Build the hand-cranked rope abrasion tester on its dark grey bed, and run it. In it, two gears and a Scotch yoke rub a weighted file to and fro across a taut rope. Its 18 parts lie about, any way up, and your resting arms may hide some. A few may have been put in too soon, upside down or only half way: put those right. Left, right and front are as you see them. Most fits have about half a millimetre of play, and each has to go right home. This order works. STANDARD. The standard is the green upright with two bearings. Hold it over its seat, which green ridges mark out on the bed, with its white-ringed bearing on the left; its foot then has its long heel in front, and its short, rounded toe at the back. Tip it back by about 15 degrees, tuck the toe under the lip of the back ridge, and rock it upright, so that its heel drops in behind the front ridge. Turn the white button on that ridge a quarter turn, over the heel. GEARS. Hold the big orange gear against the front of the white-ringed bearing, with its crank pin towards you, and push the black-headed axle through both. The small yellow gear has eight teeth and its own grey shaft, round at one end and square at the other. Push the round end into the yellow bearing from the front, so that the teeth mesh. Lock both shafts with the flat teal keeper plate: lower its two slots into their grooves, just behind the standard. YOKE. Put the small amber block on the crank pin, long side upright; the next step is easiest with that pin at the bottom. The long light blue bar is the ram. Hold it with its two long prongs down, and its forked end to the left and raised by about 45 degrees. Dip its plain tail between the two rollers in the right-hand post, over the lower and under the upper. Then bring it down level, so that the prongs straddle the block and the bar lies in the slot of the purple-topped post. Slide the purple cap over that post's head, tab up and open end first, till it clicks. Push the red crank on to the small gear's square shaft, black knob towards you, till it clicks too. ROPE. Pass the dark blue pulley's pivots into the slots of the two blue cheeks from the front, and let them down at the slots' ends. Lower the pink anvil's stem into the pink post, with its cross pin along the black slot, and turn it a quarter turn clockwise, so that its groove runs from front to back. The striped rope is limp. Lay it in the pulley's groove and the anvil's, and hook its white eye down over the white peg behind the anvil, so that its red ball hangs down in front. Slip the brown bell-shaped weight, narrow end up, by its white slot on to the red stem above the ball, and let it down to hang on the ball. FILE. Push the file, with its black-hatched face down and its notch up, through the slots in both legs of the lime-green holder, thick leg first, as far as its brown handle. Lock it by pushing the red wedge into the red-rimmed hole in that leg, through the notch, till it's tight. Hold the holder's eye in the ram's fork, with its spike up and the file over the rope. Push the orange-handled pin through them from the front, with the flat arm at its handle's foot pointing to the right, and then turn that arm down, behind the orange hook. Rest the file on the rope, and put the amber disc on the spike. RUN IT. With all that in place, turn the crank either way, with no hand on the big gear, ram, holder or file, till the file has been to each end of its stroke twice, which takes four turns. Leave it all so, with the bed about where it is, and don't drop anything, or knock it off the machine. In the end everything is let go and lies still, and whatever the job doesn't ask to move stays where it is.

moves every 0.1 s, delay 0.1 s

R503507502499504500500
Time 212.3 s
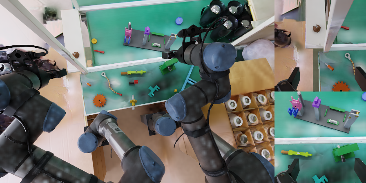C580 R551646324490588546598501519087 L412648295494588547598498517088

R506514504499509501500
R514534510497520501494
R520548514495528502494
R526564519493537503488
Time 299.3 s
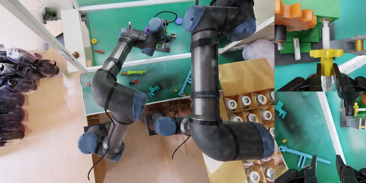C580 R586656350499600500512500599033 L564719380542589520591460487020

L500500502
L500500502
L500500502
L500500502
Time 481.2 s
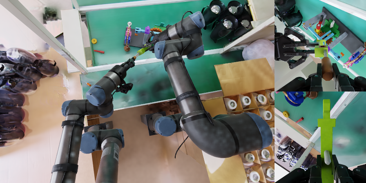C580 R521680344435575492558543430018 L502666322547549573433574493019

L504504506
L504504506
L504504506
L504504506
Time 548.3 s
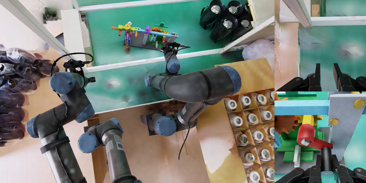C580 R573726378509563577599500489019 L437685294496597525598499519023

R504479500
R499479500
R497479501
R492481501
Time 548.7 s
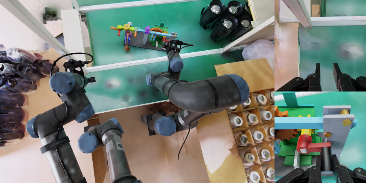C580 R574719378509563577599500489019 L437685294496597525598499519023

R489482502
R485485502
R483487502
R481491503
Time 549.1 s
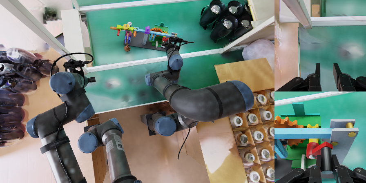C580 R569713379509563577599500489019 L437685294496597525598499519023

R480494503
R480499503
R479502502
R480506502
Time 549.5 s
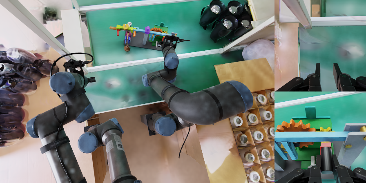C580 R563712379509563577599500489019 L437685294496597525598499519023

R481510502
R484514502
R486517502
R490520501
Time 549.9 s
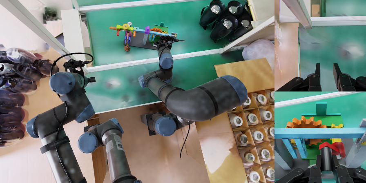C580 R556715380509563577599500489019 L437685294496597525598499519023

R492521501
R497522500
R500522500
R505522499
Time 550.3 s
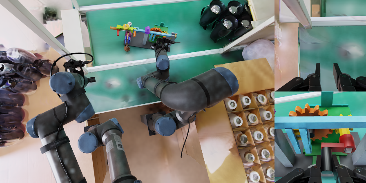C580 R554723380509563577599500489019 L437685294496597525598499519023

R508521499
R512519498
R514517498
R518514497
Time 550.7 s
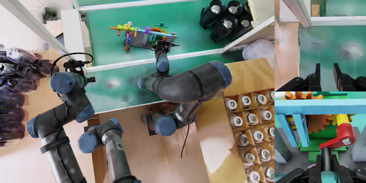C580 R557729380509563577599500489019 L437685294496597525598499519023

R519511497
R521507497
R521504497
R521499497
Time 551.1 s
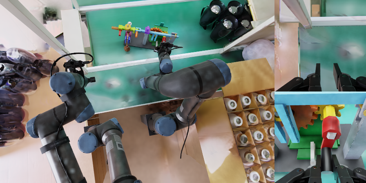C580 R564732379509563577599500489019 L437685294496597525598499519023

R520496497
R519491497
R517488497
R514485497
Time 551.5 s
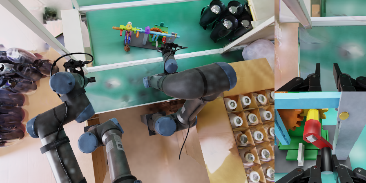C580 R571729378509563577599500489019 L437685294496597525598499519023

R511483498
R508481499
R505480500
R501483500
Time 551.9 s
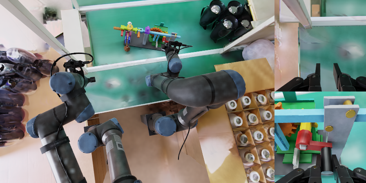C580 R574722378509563577599500489019 L437685294496597525598499519023

R498487500
R498494500
R499498500
hold
